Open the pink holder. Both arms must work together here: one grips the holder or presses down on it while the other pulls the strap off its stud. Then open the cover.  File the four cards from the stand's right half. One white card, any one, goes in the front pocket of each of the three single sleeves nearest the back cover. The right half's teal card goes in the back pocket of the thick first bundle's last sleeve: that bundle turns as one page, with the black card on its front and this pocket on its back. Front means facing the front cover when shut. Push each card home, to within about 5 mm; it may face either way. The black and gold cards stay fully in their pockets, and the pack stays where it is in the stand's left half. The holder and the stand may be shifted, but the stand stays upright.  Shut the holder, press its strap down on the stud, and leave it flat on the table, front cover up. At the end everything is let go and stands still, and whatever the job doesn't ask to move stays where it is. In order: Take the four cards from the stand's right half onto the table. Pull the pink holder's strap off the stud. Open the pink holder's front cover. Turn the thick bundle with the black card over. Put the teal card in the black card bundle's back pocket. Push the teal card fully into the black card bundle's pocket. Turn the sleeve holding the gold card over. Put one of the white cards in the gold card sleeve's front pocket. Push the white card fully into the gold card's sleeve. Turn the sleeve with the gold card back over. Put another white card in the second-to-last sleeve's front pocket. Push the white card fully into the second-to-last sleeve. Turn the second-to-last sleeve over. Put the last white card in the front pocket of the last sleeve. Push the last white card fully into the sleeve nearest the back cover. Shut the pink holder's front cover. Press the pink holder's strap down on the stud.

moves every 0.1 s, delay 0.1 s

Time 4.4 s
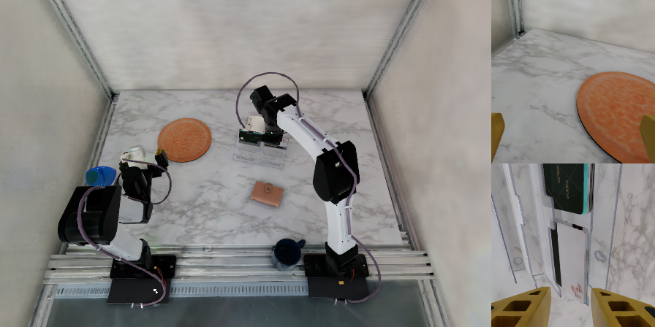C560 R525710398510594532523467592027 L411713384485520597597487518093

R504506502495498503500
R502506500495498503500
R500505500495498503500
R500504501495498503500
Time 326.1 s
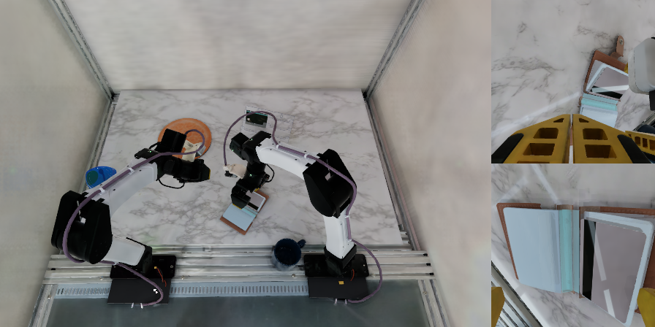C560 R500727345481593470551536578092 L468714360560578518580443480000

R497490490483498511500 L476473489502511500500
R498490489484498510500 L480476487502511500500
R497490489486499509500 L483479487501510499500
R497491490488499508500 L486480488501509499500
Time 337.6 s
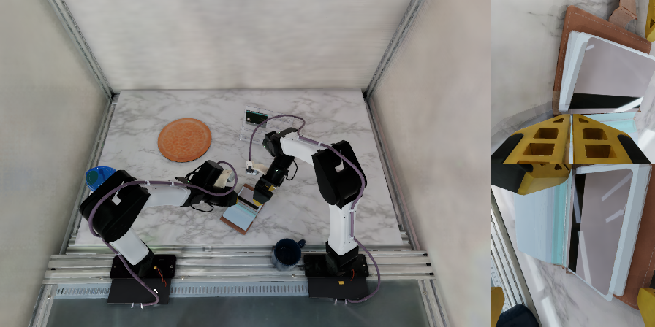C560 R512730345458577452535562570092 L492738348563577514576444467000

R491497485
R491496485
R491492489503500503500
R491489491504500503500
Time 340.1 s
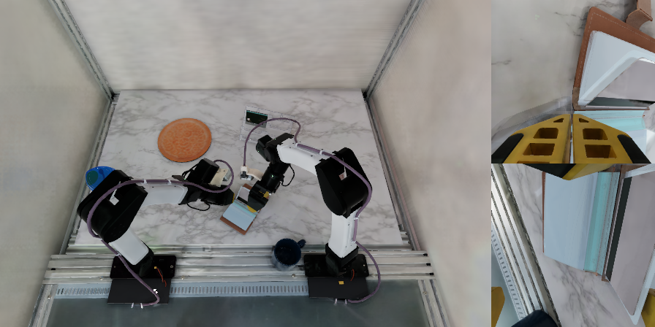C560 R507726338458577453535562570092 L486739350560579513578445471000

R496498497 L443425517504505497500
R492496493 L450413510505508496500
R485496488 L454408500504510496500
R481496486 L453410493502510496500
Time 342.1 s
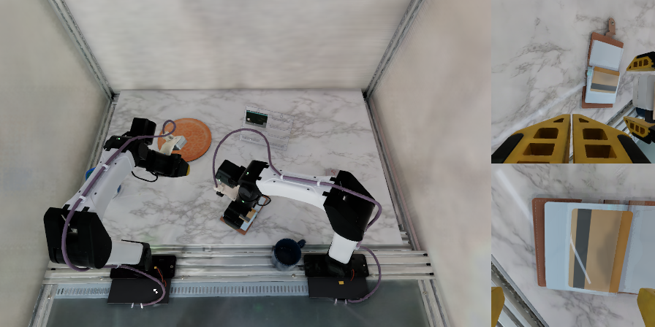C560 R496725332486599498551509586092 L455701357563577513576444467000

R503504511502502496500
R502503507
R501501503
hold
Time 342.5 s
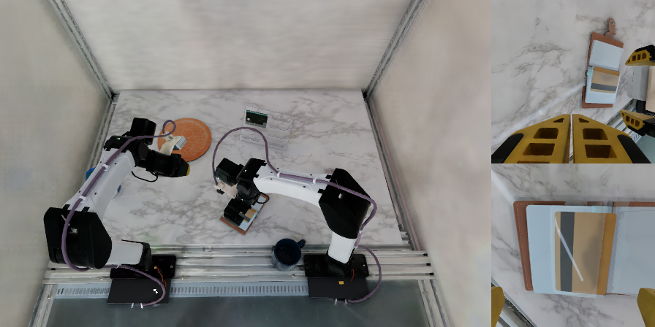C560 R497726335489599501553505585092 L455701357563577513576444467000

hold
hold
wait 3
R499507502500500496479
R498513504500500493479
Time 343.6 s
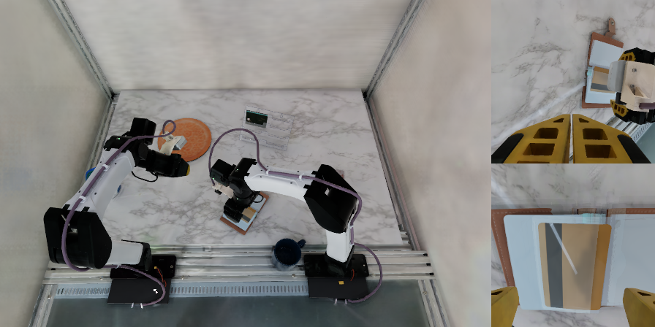C560 R496731338498600501554501584072 L455701357563577513576444467000

R500507499501500497500
R501509497
R501511497
R500512497
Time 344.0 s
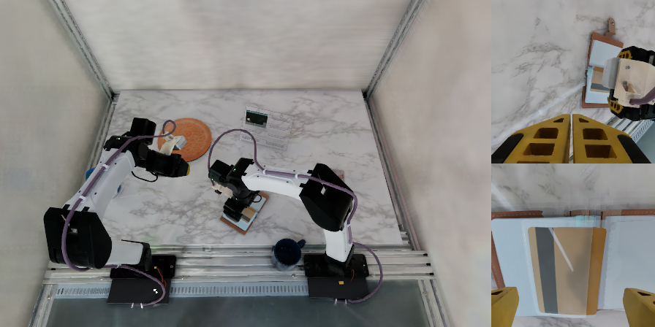C560 R496733338501600501555499584072 L455701357563577513576444467000

R500511497
R500510496
R499508497
R500508496
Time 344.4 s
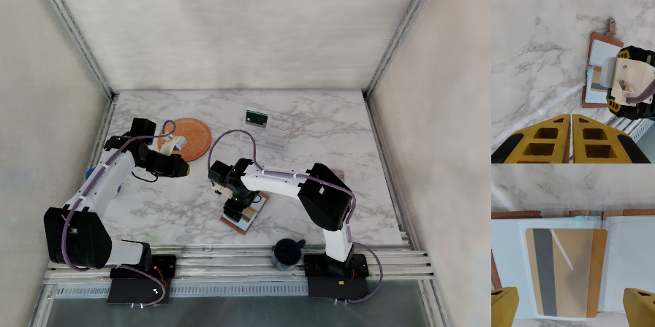C560 R497733338501600501555499584072 L455702356563577513576444467000

R500508496
R500508496
R500507497
R500505498
R500503500
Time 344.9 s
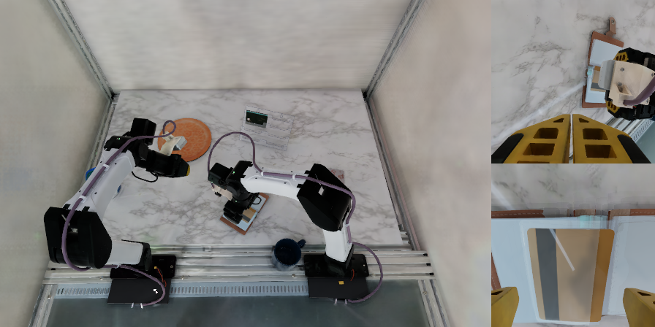C560 R496735338501600501554498584072 L455702356563577512576444467000

hold
hold
hold
hold
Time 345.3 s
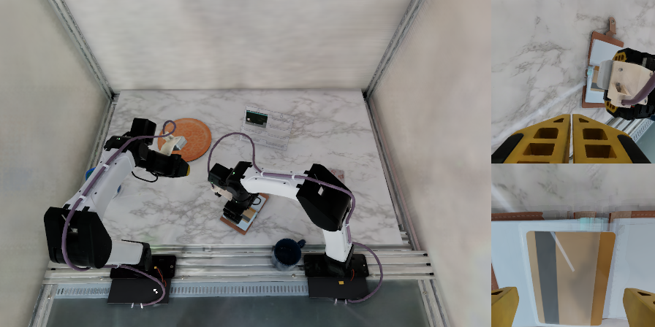C560 R496735338501600502554498584072 L455702356563577512576444467000

R501502499500500498500
R501504499
R501505500501500498500
R500504500502500498500
R500502501
hold
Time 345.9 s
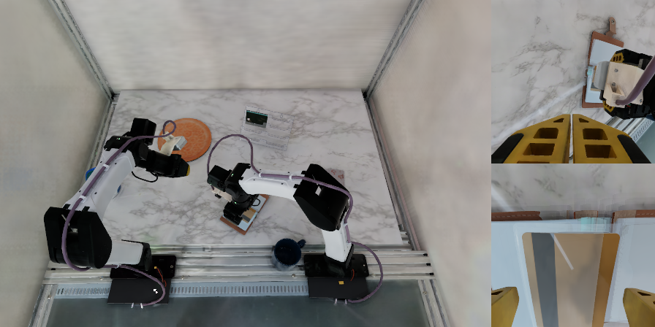C560 R497737337504600503554496584072 L455702356563577512576444467000

hold
hold
hold
R500500500500500500495
R500500500500500500495
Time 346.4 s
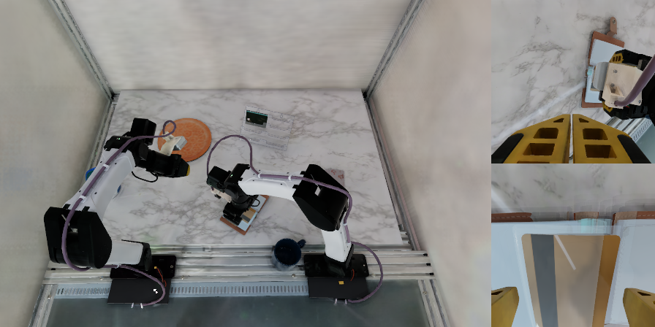C560 R497737337504600503554495584071 L455702356563577512576444467000

R500500500500500500495
R500500500500500500495
R500500500500500500495
R500500500500500500495
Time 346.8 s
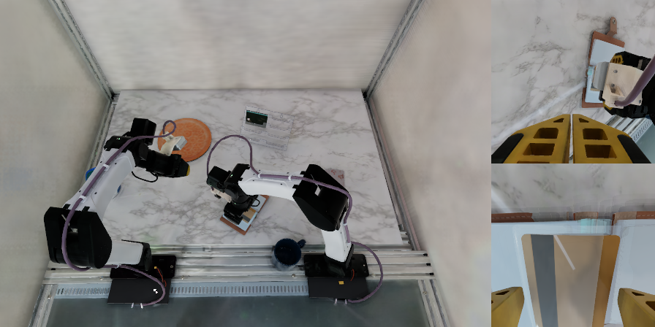C560 R497737338504600504554495584064 L455702356562577512576444467000

R500500500500500500495
R500500500500500500495
R500500500500500500495
R500500500500500500495
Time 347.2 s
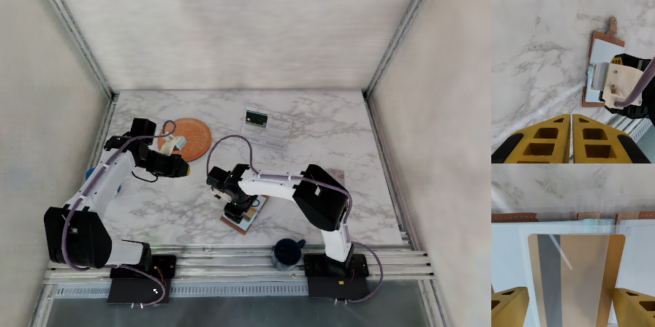C560 R497737337504600504554495584057 L455702356562577512576444467000

R500500500500500500495
R500500500500500500495
hold
R501500501500500500514
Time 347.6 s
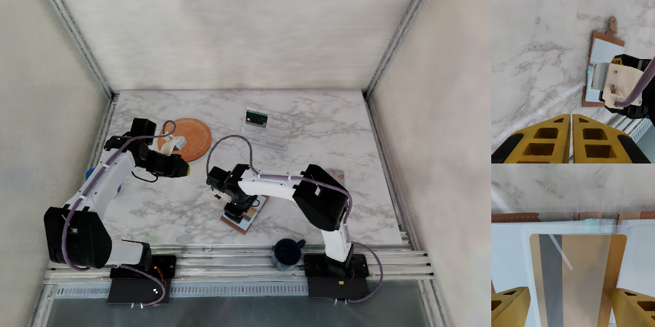C560 R496737337504600504554495584056 L455702356562577512576444467000

R501500501500500500510
R501500501500500500506
R501500501499500501500
R501501501498500502500
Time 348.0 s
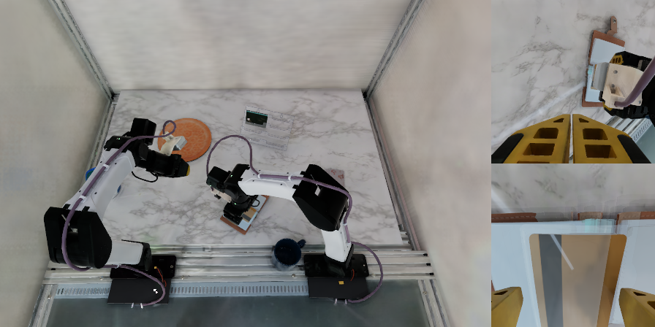C560 R497737337504600504554495584067 L455702356562577512576444467000

R500501500496500503500
R499500499495499503500
R499499500496499503500
R499499499497499503500
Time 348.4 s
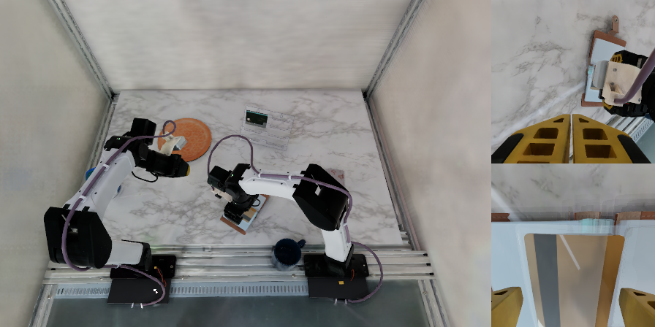C560 R497738338503600503555496584067 L455702356562577512576444467000

R498499498497499502500
R498499498497499502500
R498499498497499502500
R499499498
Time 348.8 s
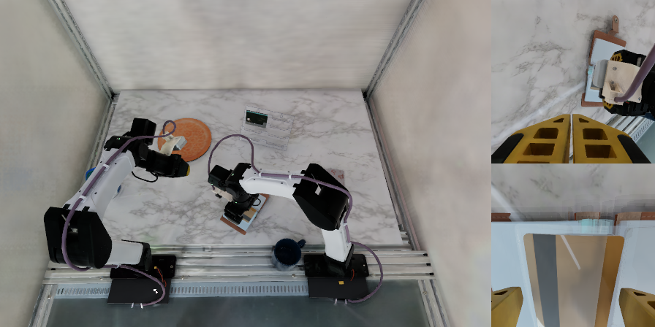C560 R497738338503600501554498584067 L455702356562577512576444467000

hold
hold
R499499500500500500495
R500499500500500500495
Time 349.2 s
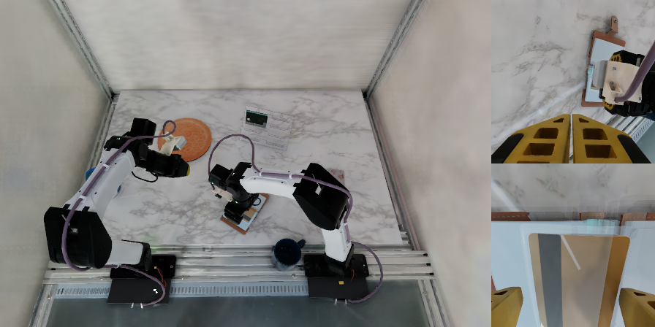C560 R497738337501600499554500584066 L455702356562577512576444467000

R500499500501500500495
R500499500501500500495
R500499500501500500495
R500499500501500500495
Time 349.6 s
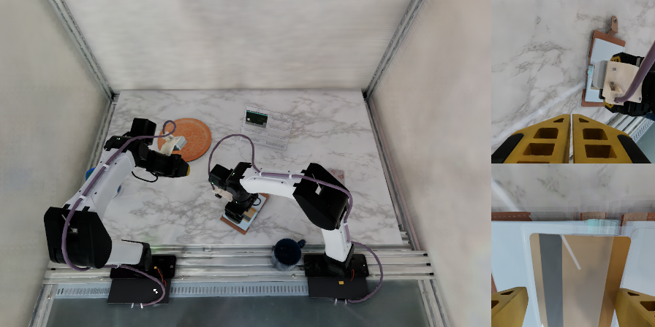C560 R497738337501600499554500584058 L455702356562577512576444467000

R500499500501500500495
R500499500501500500495
R500499500500500500495
R500499500500500500495
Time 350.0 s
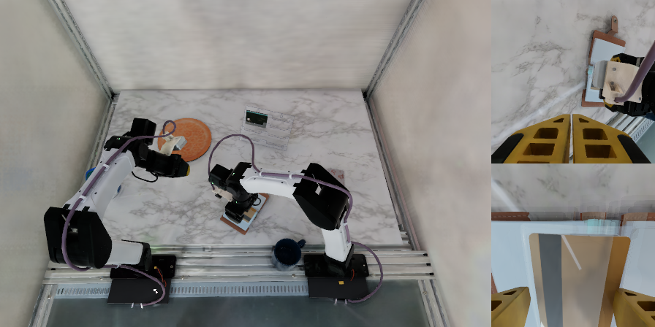C560 R497738337501600499554500584056 L455702356562577512576444467000

R503499506500500500508
R507499512
R511499517
R513499521
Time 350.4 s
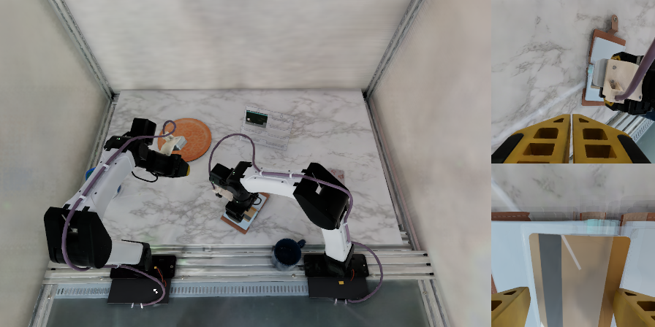C560 R497738338501600499554500584056 L455702356562577512576444467000

R513498521
R513498520
R513498520
R512498520
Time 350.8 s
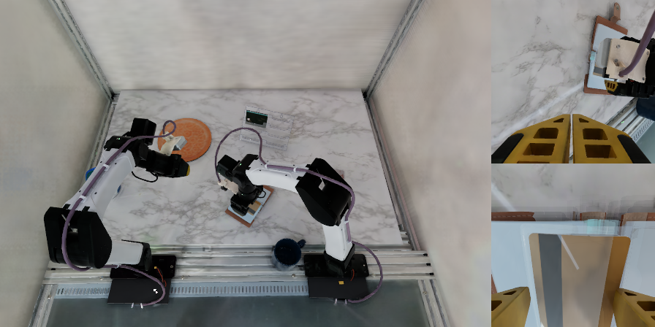C560 R501738344501600499555501584056 L455702356562577512576444467000

R509498516
R505498511
R501498506
R499496503
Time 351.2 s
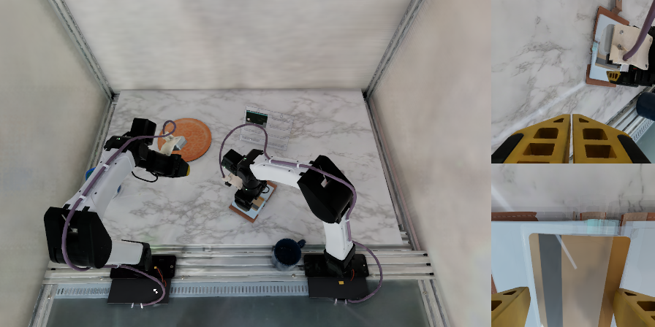C560 R504738348501600498555501584056 L455702356562577512576444467000

R498494502
R496493499
R495493497
R494493495
R493494494
R492494493
R492496492
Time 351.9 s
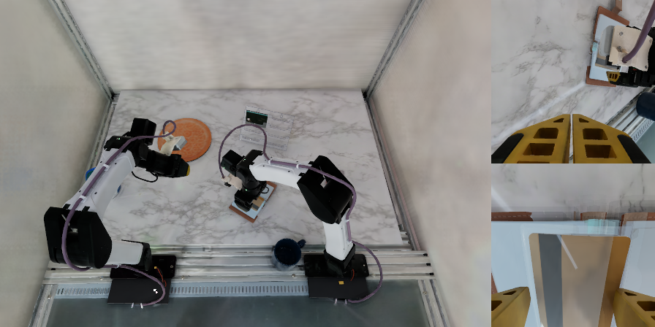C560 R504738347502600500554499584056 L455702356562577512576444467000

R491498490
R491498491
R491498491
R492498491
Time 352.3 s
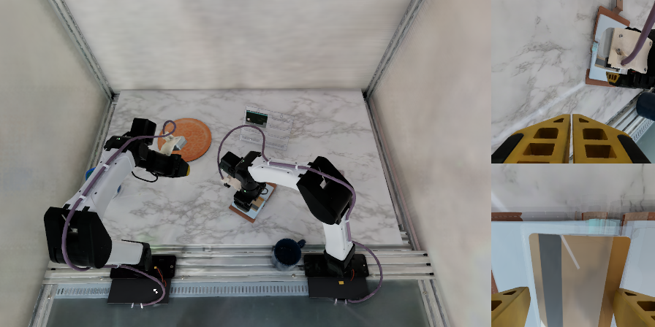C560 R504738347503600501554497584056 L455702356562577512576444467000

R492498491498500502500
R492498491498500502500
R492498491498500502500
R492498492497500502500
R492498492497500503500
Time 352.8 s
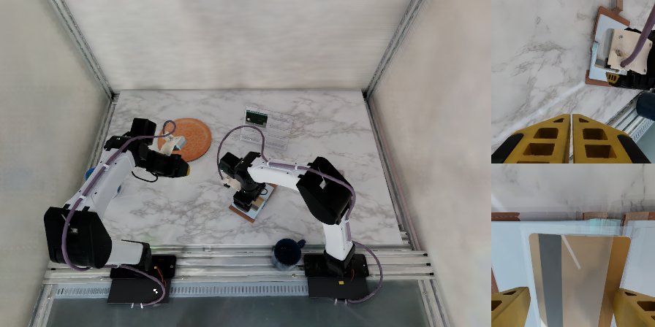C560 R504738347504600502554496584056 L455702356562577512576444467000

R492498492497500503500
R493497493497500503500
R495495494497500503500
R496494495497500503500
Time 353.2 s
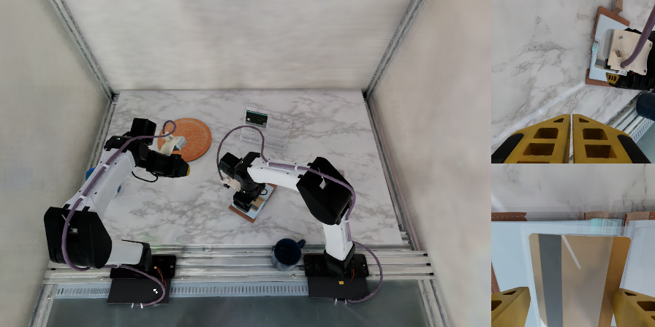C560 R504738347504600502554496584056 L455702356562577512576444467000

R497493496497500503500
R497493496497500503500
R497493496497500503500
R495494494498500503500
R494494492498500502500
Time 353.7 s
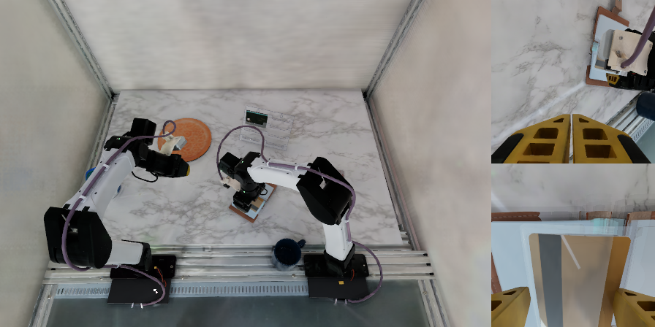C560 R503737347503600501554497584056 L455702356562577512576444467000

R493494491
R492494489
R494494492
R498494497
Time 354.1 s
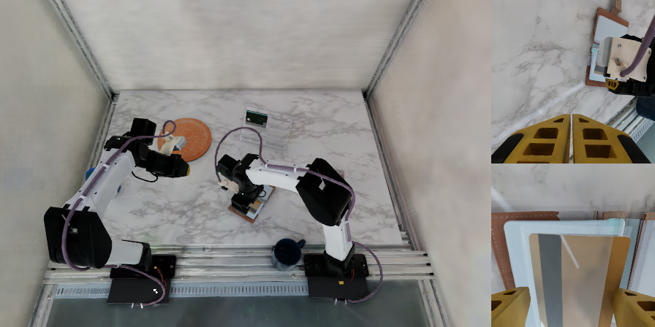C560 R501737344502600500553499585056 L455702356562577512576444467000

R501494501
R502494502
R502494502
R502494502
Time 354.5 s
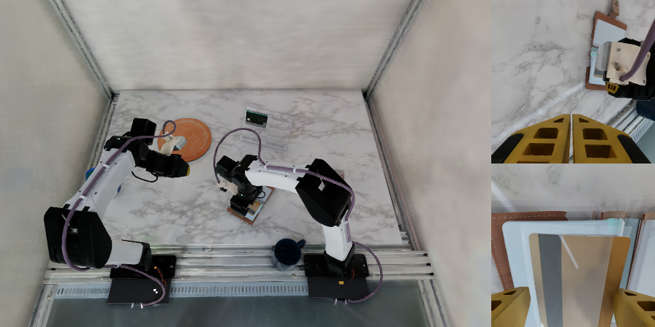C560 R501737343502600499553500585056 L455702356562577512576444467000

R502494502
R502494502
R502495502
R501495502
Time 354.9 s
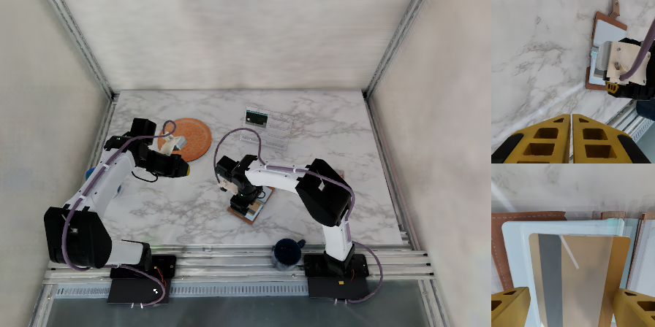C560 R501737343502600499554500584056 L455702356562577512576444467000

R500495502
R499496502
R498497503
R498498502
